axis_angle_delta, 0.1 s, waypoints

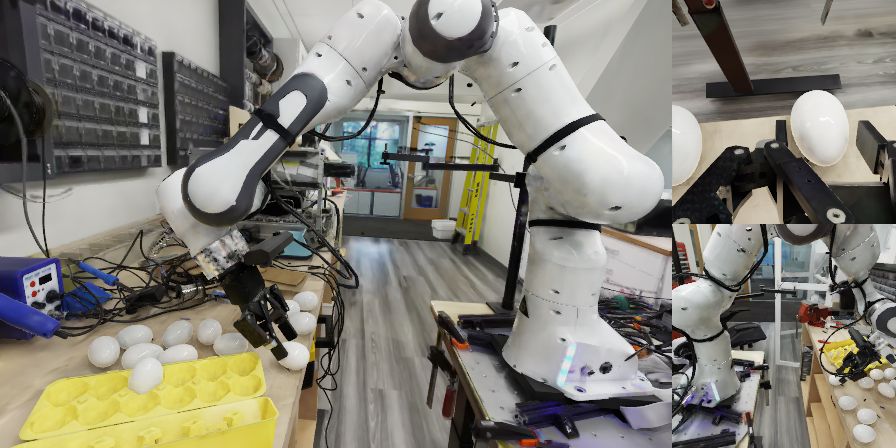R 470 36 44, -60 6 -80, 10 99 -1, 55. Camera 368 566 383, 5 -98 -21, -100 -6 5

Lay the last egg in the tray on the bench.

position: 0.8 0.5 5.3; rotation: 0.58 -0.81 0.11 0.9; gripper: 5.4
